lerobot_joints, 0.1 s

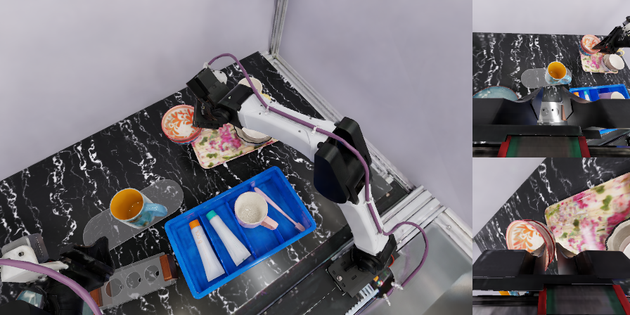R joints 16 131 115 -34 7 46, 561 -140 107, 64 6 -76, -40 -83 -40, 20. L joints -14 65 51 -10 2 -12, 354 206 238, 88 -26 -39, -19 -96 21, 43. Camera 153 2 757, 35 -24 -91, -56 -83 0
{"right_j1.pos": 16.0, "right_j2.pos": 131.4, "right_j3.pos": 114.6, "right_j4.pos": -33.7, "right_j5.pos": 7.3, "right_j6.pos": 46.4, "right_grip.pos": 24, "left_j1.pos": -14.3, "left_j2.pos": 64.8, "left_j3.pos": 51.3, "left_j4.pos": -10.4, "left_j5.pos": 2.4, "left_j6.pos": -12.2, "left_grip.pos": 51}

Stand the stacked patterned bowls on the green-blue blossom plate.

{"right_j1.pos": 19.8, "right_j2.pos": 128.5, "right_j3.pos": 110.3, "right_j4.pos": -31.5, "right_j5.pos": 7.0, "right_j6.pos": 45.7, "right_grip.pos": 0, "left_j1.pos": -18.9, "left_j2.pos": 75.2, "left_j3.pos": 59.6, "left_j4.pos": -10.4, "left_j5.pos": -4.7, "left_j6.pos": -21.1, "left_grip.pos": 49}
